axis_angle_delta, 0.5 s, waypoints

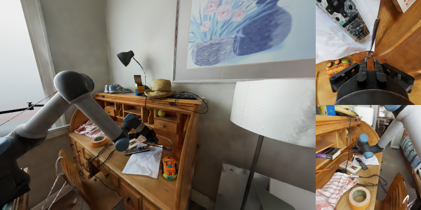R 628 -401 85, 41 -59 -70, 91 32 27, 19. Camera 93 -732 509, 84 50 -21, 51 -86 0

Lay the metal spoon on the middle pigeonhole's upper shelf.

position: 1.5 1.1 -1.7; rotation: 0.19 0.01 -0.98 8.1; gripper: 1.9
